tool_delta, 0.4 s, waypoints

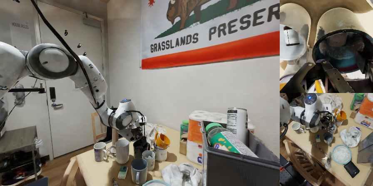R 9 444 720, 27 94 22, -63 0 78, 50. Camera 534, 0 12 99, 100 0 0

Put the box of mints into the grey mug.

R536476414494500480500
